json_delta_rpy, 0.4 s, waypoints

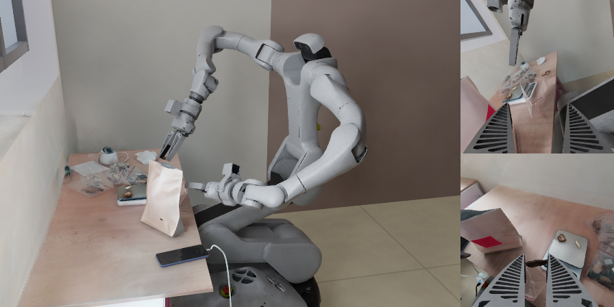R 272 -88 190, 57 25 -78, 29 -95 -10, 42. L 196 106 118, 22 -92 -32, -89 -5 -46, 103. Base. Camera 664 1619 834, -34 -88 -34, -93 36 0

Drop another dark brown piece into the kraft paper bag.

{"right": {"position": {"x": -3.3, "y": 126.0, "z": 34.9}, "rotation": {"roll": 4.6, "pitch": -23.8, "yaw": 12.0}, "grip": 0.32}, "left": {"position": {"x": -0.2, "y": 0.0, "z": 0.1}, "grip": 0.87}, "base": {"forward": -0.1, "left": 0.0, "turn_left": 0.0}}
